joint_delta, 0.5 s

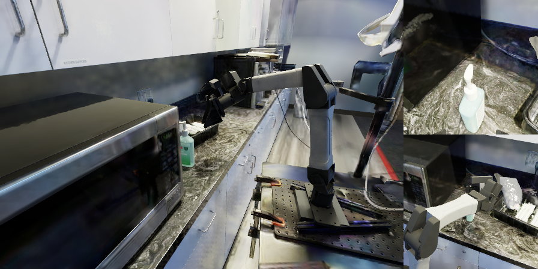R joints -31 103 88 -27 -50 -28, 449 -134 194, 81 40 -43, 40 -91 -9, 65. Camera 247 620 500, 25 -87 -41, -96 -27 -1

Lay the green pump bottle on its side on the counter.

R472647638440316355498
